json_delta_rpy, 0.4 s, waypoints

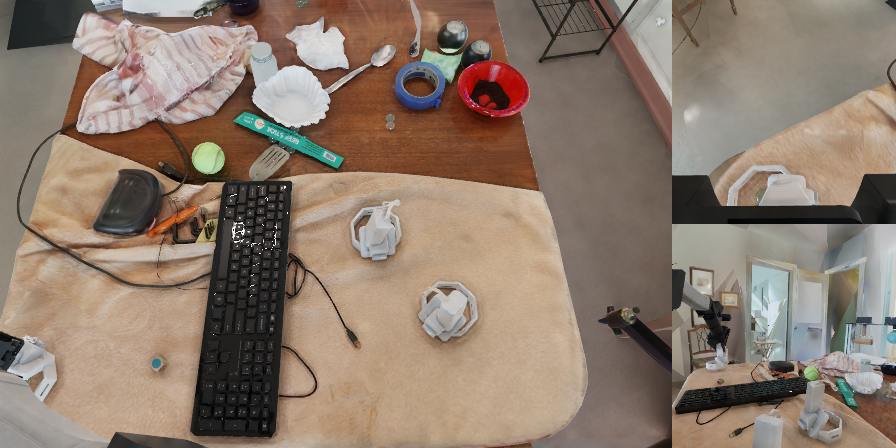R 398 437 110, 47 49 -73, 72 -69 0, 35. Camera 155 -3 767, 38 -14 -91, -35 -94 0

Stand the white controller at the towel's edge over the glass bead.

{"arm": {"position": {"x": 5.1, "y": 2.4, "z": -16.0}, "rotation": {"roll": 1.1, "pitch": -0.7, "yaw": 0.0}, "grip": 0.00}}
